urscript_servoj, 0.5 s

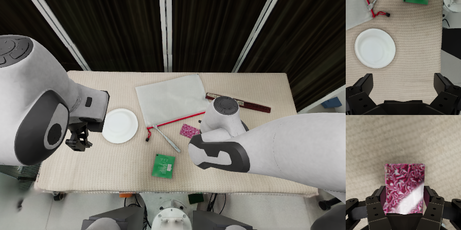R joints 0 10 16 -152 -5 160 85, 391 -123 44, -4 1 -100, -95 32 4, 54. L joints 1 -42 -1 -154 1 112 45, 328 253 312, 1 2 -100, -100 1 -1, 85. Camera 164 26 835, 39 -1 -92, 5 -100 3
servoj([-0.0008, 0.1730, 0.2868, -2.6569, -0.0907, 2.7848, 1.4797]) # right
rq_move(94) # right
servoj([0.0114, -0.7272, -0.0140, -2.6807, 0.0119, 1.9612, 0.7893]) # left
rq_move(0) # left

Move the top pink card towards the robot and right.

servoj([-0.0809, 0.0905, 0.2764, -2.8507, -0.0348, 2.9028, 1.3404]) # right
rq_move(102) # right
